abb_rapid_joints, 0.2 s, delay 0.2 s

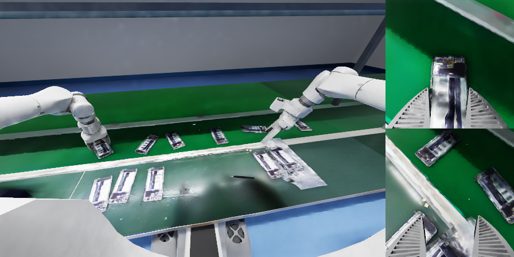R joints -16 -59 -71 -69 21 -35 68, 366 -352 80, 20 32 -92, 85 -53 0, 100. L joints 14 65 84 -64 -138 33 53, 344 567 21, 27 27 -92, 71 -71 1, 72. Base. Camera -235 26 572, 81 2 -59, 2 -100 -1
T_ROB_R: MoveAbsJ [-15.7,-58.9,-71.5,-68.7,21.0,-35.0,67.5], vmax, fine, tool0;
T_ROB_R: g_MoveTo 99.7;
T_ROB_L: MoveAbsJ [14.4,65.5,84.4,-64.4,-137.9,32.9,52.7], vmax, fine, tool0;
T_ROB_L: g_MoveTo 71.9;
Set_base [0.0,0.0,0.0];

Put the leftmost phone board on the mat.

T_ROB_R: g_MoveTo 100.6;
T_ROB_L: MoveAbsJ [11.3,67.8,83.0,-67.3,-140.3,35.1,57.5], vmax, fine, tool0;
T_ROB_L: g_MoveTo 64.8;
